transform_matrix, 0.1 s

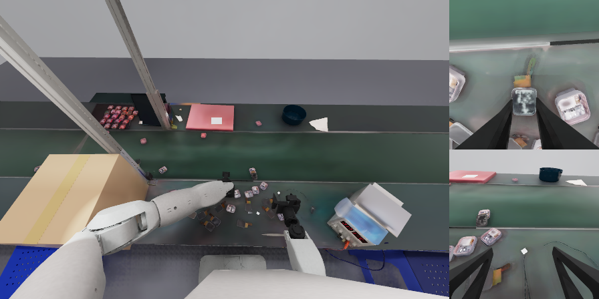R 442 -257 70, 94 -4 -35, -3 -100 2, 90. L 481 55 13, 21 -1 -98, -7 -100 0, 34. Base. Camera 159 60 922, 57 0 -82, -1 -100 0
right matrix: 0.350 -0.034 0.936 0.442 0.008 -0.999 -0.039 -0.257 0.937 0.021 -0.349 0.070; gripper: 0.090
left matrix: 0.976 -0.068 0.206 0.481 -0.068 -0.998 -0.010 0.055 0.206 -0.004 -0.978 0.013; gripper: 0.034
base: 0.000 0.000 0.000

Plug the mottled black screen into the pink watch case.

right matrix: 0.350 -0.034 0.936 0.442 0.008 -0.999 -0.040 -0.258 0.937 0.021 -0.349 0.070; gripper: 0.089
left matrix: 0.978 -0.082 0.193 0.469 -0.079 -0.997 -0.025 0.047 0.195 0.009 -0.981 0.019; gripper: 0.023
